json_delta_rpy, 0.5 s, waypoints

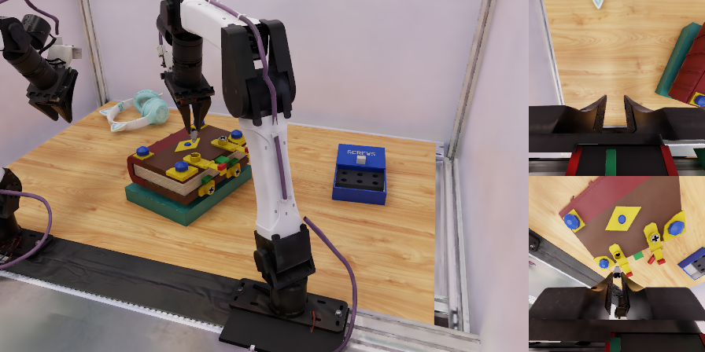R 242 -25 212, 20 21 -96, 69 -72 -1, 16. L 263 324 181, 58 -1 -82, -1 -100 0, 35. Camera -556 -440 623, 81 26 -52, 30 -95 0

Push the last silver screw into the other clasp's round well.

{"right": {"position": {"x": 5.7, "y": 5.1, "z": -22.0}, "rotation": {"roll": -1.6, "pitch": -1.0, "yaw": 0.0}, "grip": 0.00}, "left": {"position": {"x": 0.0, "y": -0.2, "z": -0.4}, "rotation": {"roll": 0.1, "pitch": 0.1, "yaw": 0.1}, "grip": 0.40}}
